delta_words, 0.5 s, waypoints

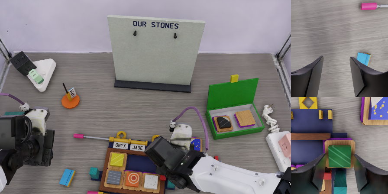R 89 824 276, 5 82 57, 99 2 -11, 49. L -308 768 293, 5 83 56, 99 3 -13, 48. Camera 861, 0 84 54, 100 -1 0

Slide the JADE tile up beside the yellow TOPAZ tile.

R right 1 down 1 near 2 tipnear 1 close 2 L right 4 down 2 away 3 cw 1 tipright 1 close 1
